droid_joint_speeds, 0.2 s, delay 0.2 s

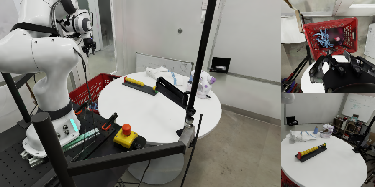R joints 49 55 -16 -71 16 130 123, 622 480 231, 9 7 -99, 100 -3 9, 56. Camera -259 -560 687, 71 45 -54, 53 -85 0

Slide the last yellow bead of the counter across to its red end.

[-0.07, -0.10, 0.00, -0.22, 0.01, 0.11, -0.12, 0.37]
